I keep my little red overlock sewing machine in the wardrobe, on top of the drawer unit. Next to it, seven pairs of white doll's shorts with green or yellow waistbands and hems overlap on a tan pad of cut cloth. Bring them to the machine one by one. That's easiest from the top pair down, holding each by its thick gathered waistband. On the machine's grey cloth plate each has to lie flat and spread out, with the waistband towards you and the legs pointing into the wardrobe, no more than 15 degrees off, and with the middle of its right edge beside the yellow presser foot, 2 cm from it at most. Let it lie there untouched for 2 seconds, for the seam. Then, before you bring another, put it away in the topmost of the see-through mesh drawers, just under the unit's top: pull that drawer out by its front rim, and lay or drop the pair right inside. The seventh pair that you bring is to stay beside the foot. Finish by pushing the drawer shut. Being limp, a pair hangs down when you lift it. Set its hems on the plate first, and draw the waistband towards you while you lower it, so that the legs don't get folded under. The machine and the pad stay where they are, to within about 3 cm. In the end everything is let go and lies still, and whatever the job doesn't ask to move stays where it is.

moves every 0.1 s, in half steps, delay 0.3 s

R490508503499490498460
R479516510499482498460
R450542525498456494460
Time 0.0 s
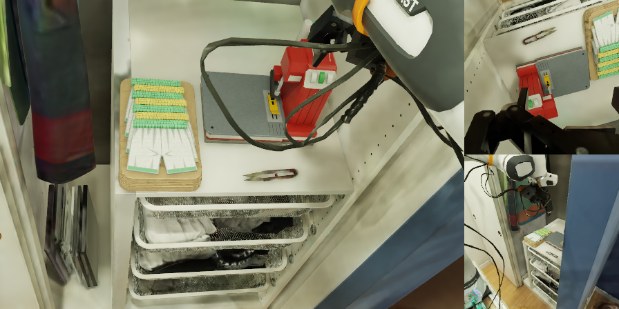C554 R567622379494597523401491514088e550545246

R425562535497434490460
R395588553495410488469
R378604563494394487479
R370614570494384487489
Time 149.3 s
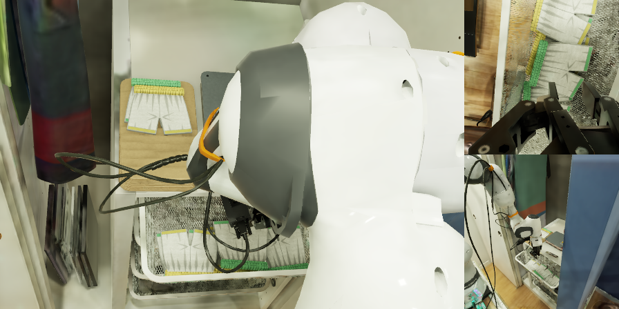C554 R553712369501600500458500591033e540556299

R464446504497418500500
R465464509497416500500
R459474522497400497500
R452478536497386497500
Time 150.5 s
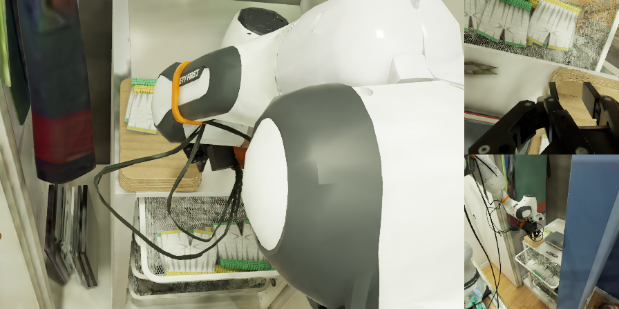C554 R528690382498600502414499449033e541551290

R472520572496430495500
R465520585496442495500
R453522620496442495500
R443526652497436497500
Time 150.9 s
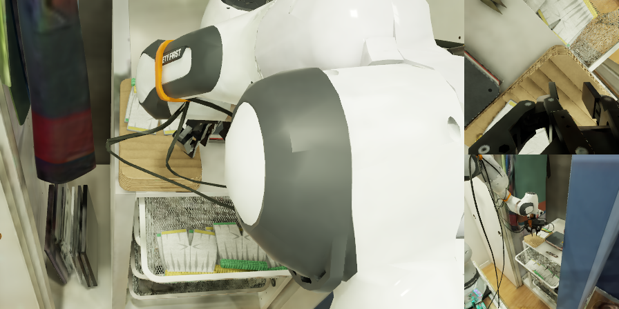C554 R523690389499600502442500418033e539554295

R438534677497432497500
R437542691496428498500
R442550687495432497500
R445556682496436498500
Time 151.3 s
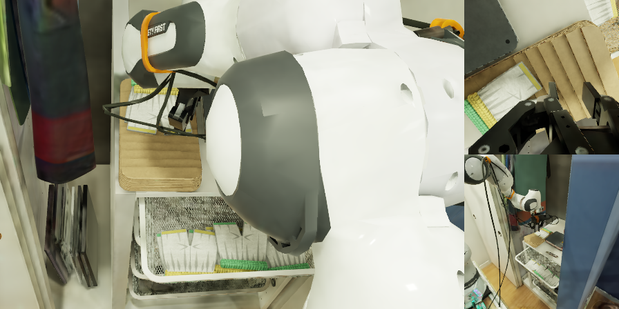C554 R515688405499600502474502404033e536561305

R460566656496456498500
R473574634497474500500
R484572601497488500500
R491564576497494500500
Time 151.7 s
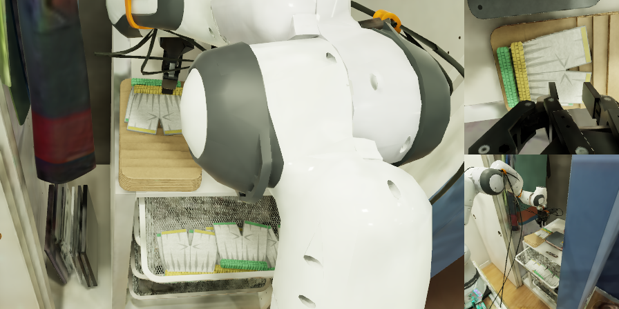C554 R508689425500600501502501400033e534573318

R496550551
R499536533
R500528521
R502524514
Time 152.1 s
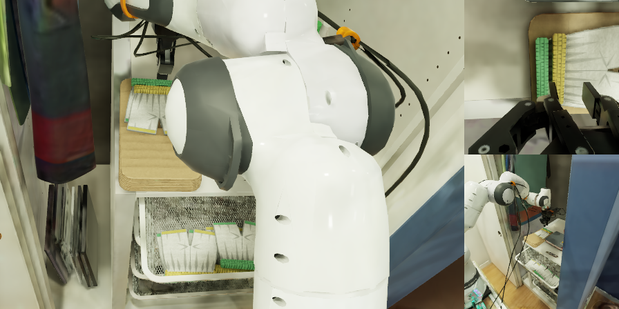C554 R505696439500600501510501400033e532588328

R502524509
R504526507
R502526506
R502522506
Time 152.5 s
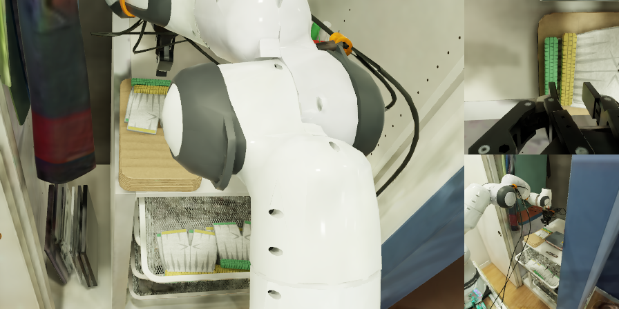C554 R504696440500600501510501400033e531591330

R500512506
hold
R497494500
R497492497
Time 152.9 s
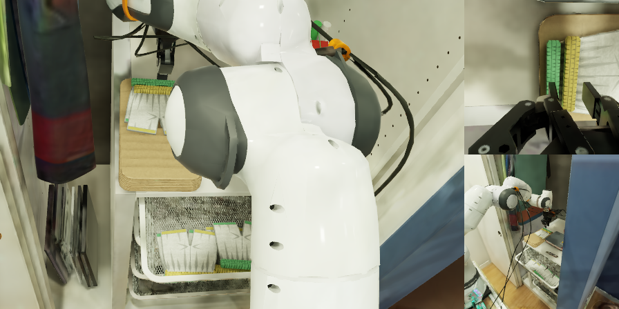C554 R505699441500600500510500401033e532594331

R499494496
R500496494
R502498493
R503498495
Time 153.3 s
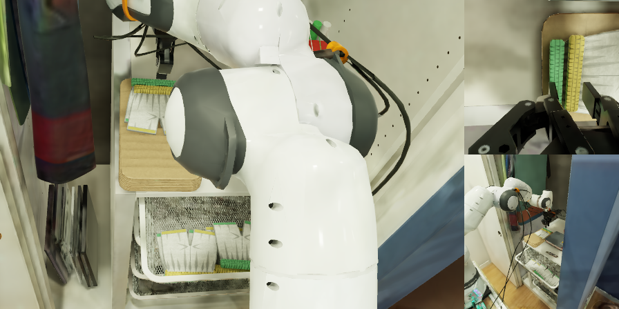C554 R504700442500600500511500401033e532595332

R503498495
R503498495
R503498495
R502506490
R503514485
R503530479502498499500
R503542476502496499500
R501548480
R500548487
R499540496
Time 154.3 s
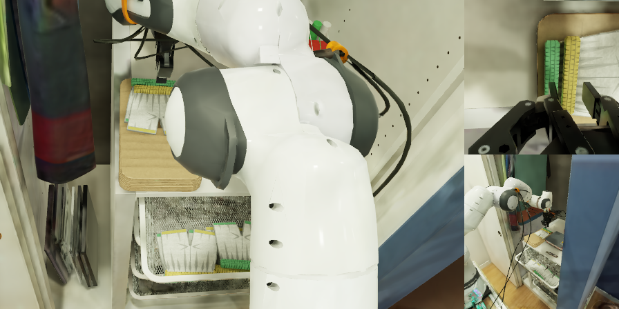C554 R505703440500600498511498401033e532595332

R497532503
R497524508
R496518511
R495516512
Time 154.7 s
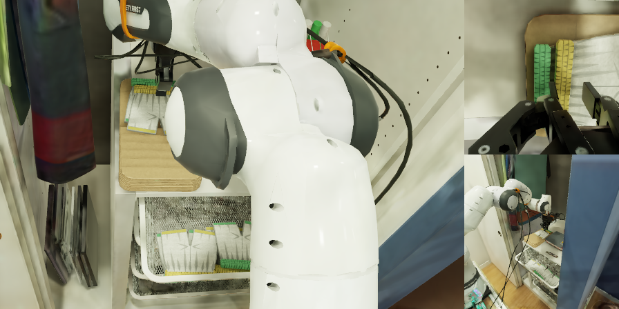C554 R506708437501600498512497401033e532594332

R495514512
R495514512
R496512511
R498510507
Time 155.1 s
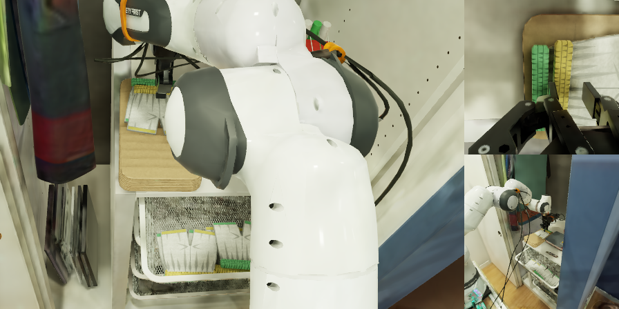C554 R505709437501600498512498401033e532595332

R498504504
hold
hold
hold
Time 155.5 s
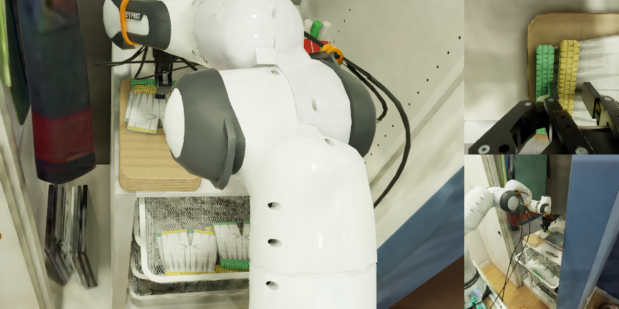C554 R505710438500600500512500401033e532595332

R500500503500500500467
R500500503500500500467
R500500500500500500471
R500502500500500500481
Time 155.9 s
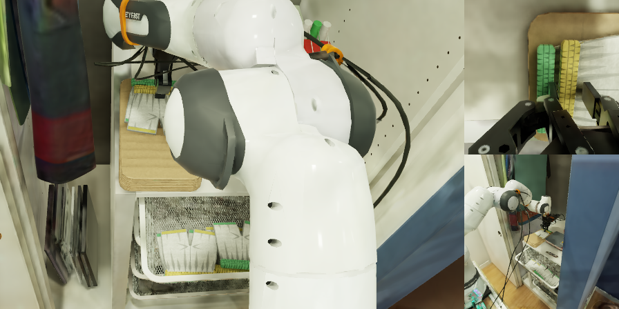C554 R505710438500600500512500401031e532595332

R500502500500500500483
R500502500500500500483
R500502500500500500483
hold
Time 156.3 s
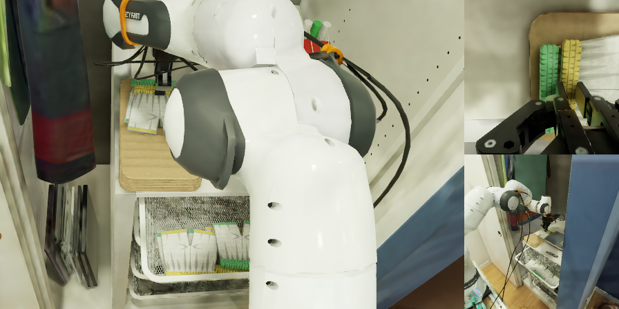C554 R505710438500600500512500401017e532595332

hold
R500488497
R500476497
R502436493
R501398489
R503350482
R505320472
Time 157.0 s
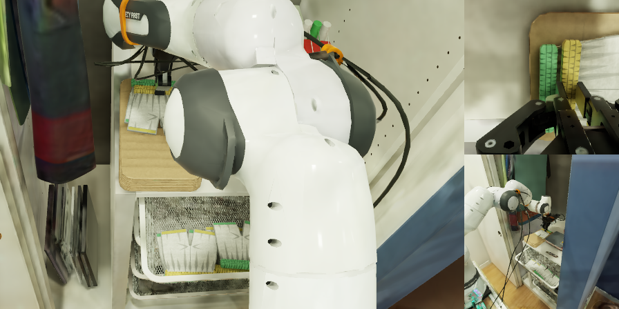C554 R505710438500600500512500401017e532594331

R507320465
R510336460
R516380460494510500490
R521420463493518501490
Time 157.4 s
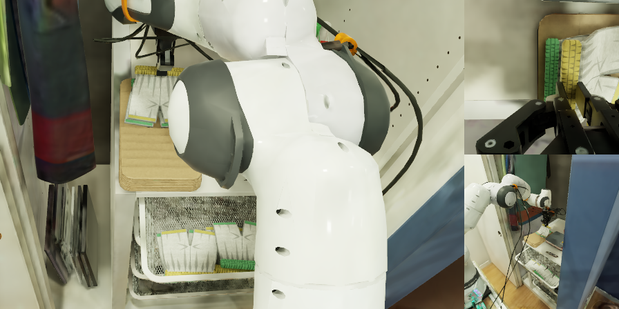C554 R505690440500600502513502401017e533587328

R526454469494546502490
R529472475494572502490
R533478480495598504490
R533476480495614504490
